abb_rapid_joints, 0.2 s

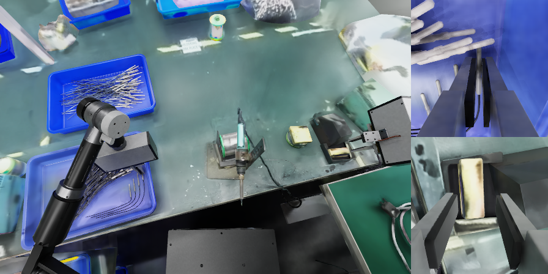R joints 127 -55 -110 -94 53 108 -69, 455 -376 92, 10 17 -98, 99 3 10, 25. L joints -101 -91 117 -102 -14 121 -48, 399 286 16, -20 -6 -98, 26 -96 1, 3. Camera 257 79 638, 39 -1 -92, -1 -100 0
T_ROB_R: MoveAbsJ [127.2,-55.2,-110.0,-93.7,52.6,108.2,-68.6], vmax, fine, tool0;
T_ROB_R: g_MoveTo 24.6;
T_ROB_L: MoveAbsJ [-100.6,-91.5,116.9,-102.5,-13.9,120.7,-48.0], vmax, fine, tool0;
T_ROB_L: g_MoveTo 3.4;

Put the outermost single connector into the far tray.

T_ROB_R: MoveAbsJ [127.3,-55.4,-110.2,-93.4,52.6,108.3,-68.7], vmax, fine, tool0;
T_ROB_R: g_MoveTo 24.1;
T_ROB_L: MoveAbsJ [-100.8,-91.8,116.8,-104.2,-14.0,122.8,-48.5], vmax, fine, tool0;
T_ROB_L: g_MoveTo 0.0;
